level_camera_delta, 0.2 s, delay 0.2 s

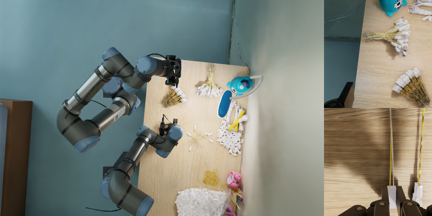R 84 1977 -186, 0 100 0, 9 0 100, 11. L 83 1562 138, 49 87 -2, -2 -1 -100, 87. Camera 1995, 0 100 -3, 100 0 0

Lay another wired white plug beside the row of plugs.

R500502500500500500512 L500500500500500500501
